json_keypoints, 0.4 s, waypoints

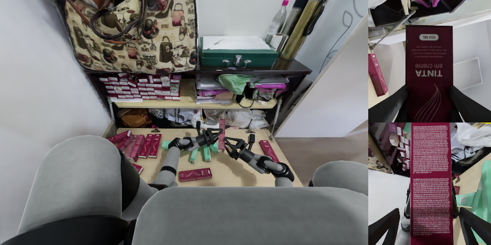R 447 -147 183, 67 74 5, 24 -15 -96, 69. L 502 -130 191, 30 -93 23, -23 17 96, 41. Base. Camera 65 61 719, 70 0 -72, 0 -100 0
{"right": {"points": [367.1, -236.0, 177.1, 436.9, -140.6, 226.2, 458.1, -153.7, 140.5]}, "left": {"points": [466.1, -19.3, 163.4, 494.9, -125.2, 220.7, 509.2, -135.4, 162.0]}, "base": [0.0, 0.0, 0.000]}

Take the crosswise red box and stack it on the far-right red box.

{"right": {"points": [376.9, -226.0, 178.3, 447.9, -131.2, 224.5, 467.6, -143.9, 143.9]}, "left": {"points": [466.2, -19.2, 163.5, 495.7, -125.7, 218.0, 508.6, -134.9, 164.7]}, "base": [-0.1, 0.0, 0.000]}
